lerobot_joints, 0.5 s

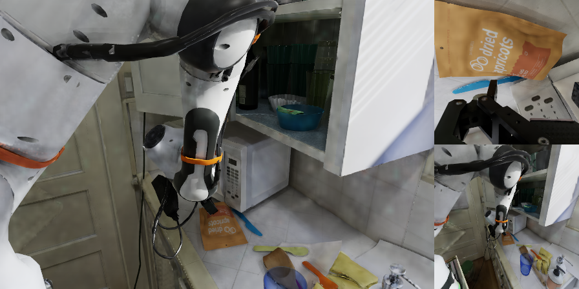R joints -29 41 44 -127 -129 152 146, 549 202 105, 56 8 -82, 30 90 30, 86. Camera 15 -377 605, 66 66 -36, 70 -71 -2
{"j1.pos": -28.9, "j2.pos": 41.2, "j3.pos": 44.1, "j4.pos": -127.2, "j5.pos": -128.9, "j6.pos": 152.2, "j7.pos": 146.2, "grip.pos": 97}

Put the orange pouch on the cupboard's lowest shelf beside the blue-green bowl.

{"j1.pos": -30.5, "j2.pos": 50.2, "j3.pos": 42.7, "j4.pos": -118.1, "j5.pos": -139.9, "j6.pos": 151.4, "j7.pos": 147.9, "grip.pos": 50}
